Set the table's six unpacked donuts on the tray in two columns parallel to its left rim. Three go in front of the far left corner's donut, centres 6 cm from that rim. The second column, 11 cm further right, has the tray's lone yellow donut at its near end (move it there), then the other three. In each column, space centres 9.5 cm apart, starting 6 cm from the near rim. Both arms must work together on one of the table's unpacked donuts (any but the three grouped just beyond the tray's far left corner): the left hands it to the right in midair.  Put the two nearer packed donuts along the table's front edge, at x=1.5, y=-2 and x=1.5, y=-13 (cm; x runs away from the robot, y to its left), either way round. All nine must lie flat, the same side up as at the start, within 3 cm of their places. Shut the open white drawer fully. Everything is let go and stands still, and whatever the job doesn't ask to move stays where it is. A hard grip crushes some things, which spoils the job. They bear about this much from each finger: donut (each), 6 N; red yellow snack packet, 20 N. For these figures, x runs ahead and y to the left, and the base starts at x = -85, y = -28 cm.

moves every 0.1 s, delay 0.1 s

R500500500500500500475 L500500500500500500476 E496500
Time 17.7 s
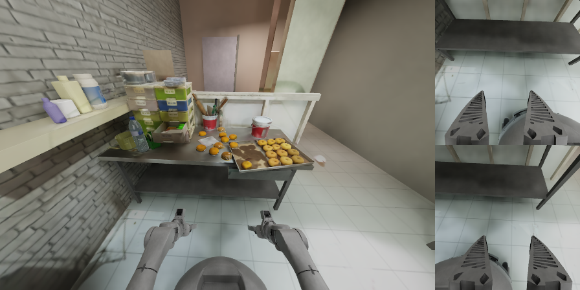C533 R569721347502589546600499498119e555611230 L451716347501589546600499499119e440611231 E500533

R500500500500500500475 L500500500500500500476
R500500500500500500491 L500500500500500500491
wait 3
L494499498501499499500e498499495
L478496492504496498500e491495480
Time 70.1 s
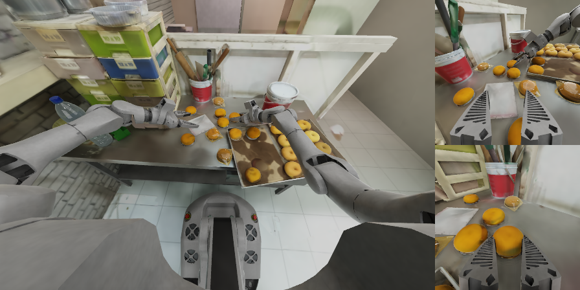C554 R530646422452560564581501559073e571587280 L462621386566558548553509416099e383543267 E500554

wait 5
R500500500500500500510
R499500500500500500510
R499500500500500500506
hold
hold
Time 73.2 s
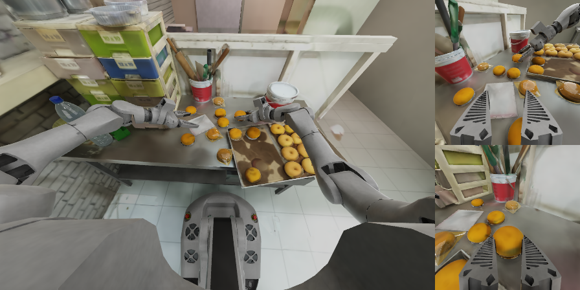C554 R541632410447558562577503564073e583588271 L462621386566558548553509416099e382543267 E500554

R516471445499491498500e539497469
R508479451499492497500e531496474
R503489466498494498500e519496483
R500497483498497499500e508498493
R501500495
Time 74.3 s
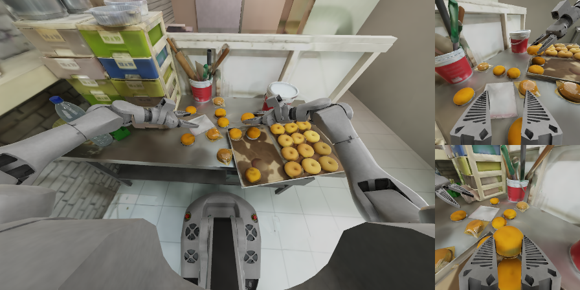C554 R544622391442561554569501572073e598587258 L462621386566558548553509416099e382543267 E500554

R504503493e503501492
R514512477500497502500e511501477
R524522457500494502500e521499459
R532528441499492500500e526494449
R530527434499490498500e527488448
R522521440499490498500e523486456
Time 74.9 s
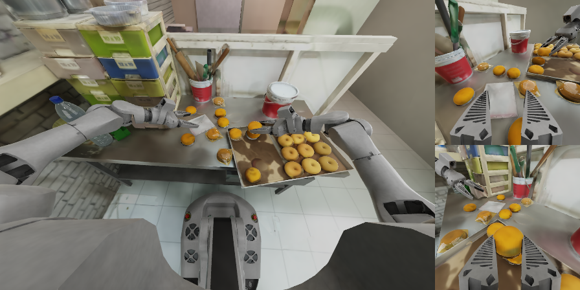C554 R556628370436559549561502579073e605585245 L462621386566558548553509416099e382543267 E500554

R513514458499493499500e515489471
R505508480499497499500e506495487
R501504494
hold
hold
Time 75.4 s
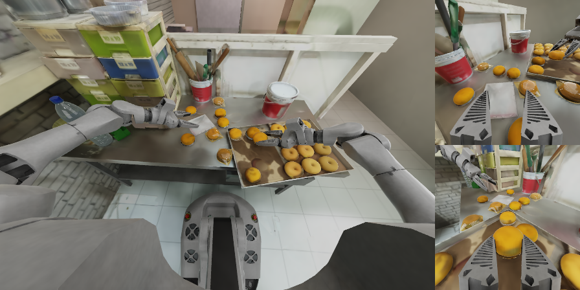C554 R558631359433560544556502583073e609583235 L462621386566558548553509416099e382543267 E500554

hold
R502513501e496503500
R502537501e490508500
R499543500e488510501
R499521503e493506501
R499503504
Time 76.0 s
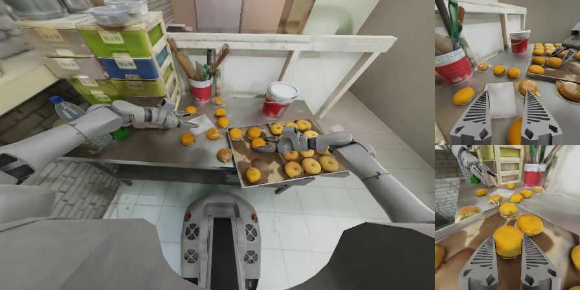C554 R559644359434561543556502583073e607585235 L462621386566558548553509416099e382543267 E500554

R499499503
hold
hold
hold
hold
R500500500500500500525
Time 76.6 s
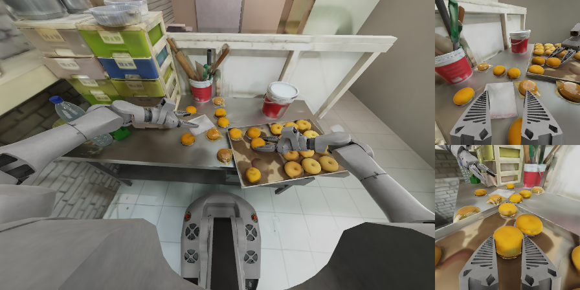C554 R559644359434561544556502583073e607585235 L462621386566558548553509416099e382543267 E500554

R500500500500500500525
R500500500500500500512
hold
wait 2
R507492496e503498496
R522475487e510491487
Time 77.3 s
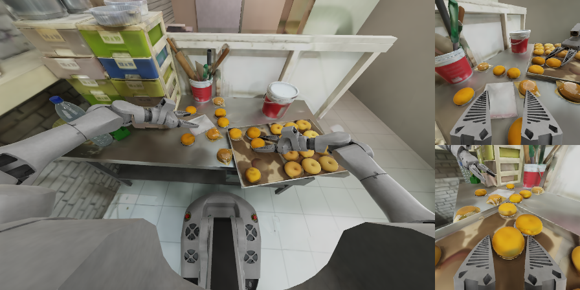C554 R559643359434561544556501583096e607585234 L462621386566558548553509416099e382543267 E500554

R531462477e516485480
R522472475e514486481
R507491483e507493489
R500500492
R499500497
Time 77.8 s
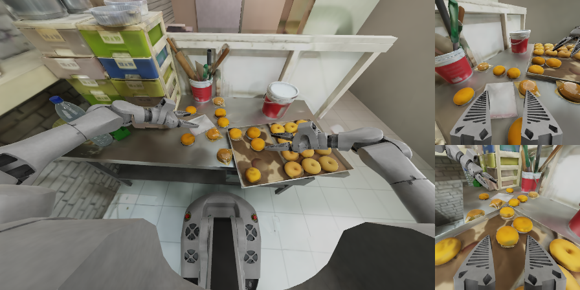C554 R569631353434561544556501583096e611580229 L462621386566558548553509416099e382543267 E500554

R499499498
R499499497
R499499498
hold
hold
L517504487498505501500e501501503
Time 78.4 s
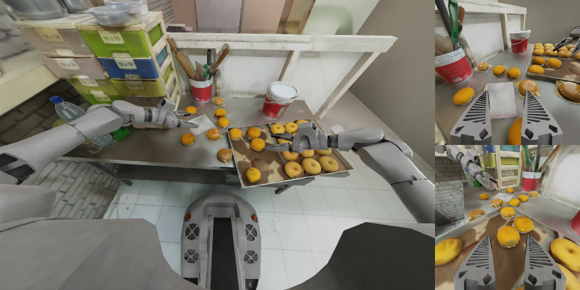C554 R569631353434561544556501583096e612580229 L462621386566558548553509416099e383544268 E500554

L556512455495519503500e505503512
L588516418492533507500e510505523
L589509402492539509500e512503528
L567503409494535510500e512500528
L537497443498523507500e509498519
